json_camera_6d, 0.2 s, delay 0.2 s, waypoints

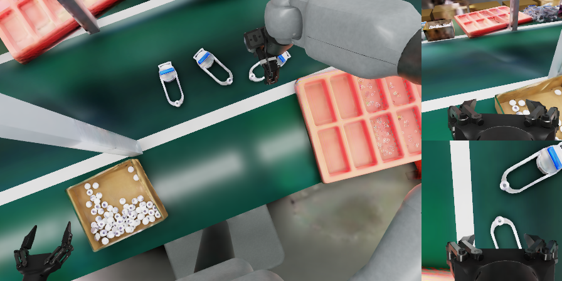R 153 -217 830, 0 11 99, -33 -94 10, 89. L -418 224 712, -9 -73 68, 99 -11 1, 89. Camera 871, -2 -10 -99
{"right": {"position": [0.153, -0.217, 0.830], "rotation": [-0.942, 0.333, -0.033, -0.334, -0.937, 0.101], "gripper": 0.089}, "left": {"position": [-0.418, 0.224, 0.712], "rotation": [-0.067, -0.677, -0.733, 0.993, -0.114, 0.014], "gripper": 0.089}}

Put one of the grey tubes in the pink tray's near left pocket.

{"right": {"position": [0.148, -0.217, 0.835], "rotation": [-0.936, 0.352, -0.015, -0.351, -0.931, 0.101], "gripper": 0.086}, "left": {"position": [-0.418, 0.224, 0.712], "rotation": [-0.067, -0.677, -0.733, 0.993, -0.114, 0.014], "gripper": 0.089}}
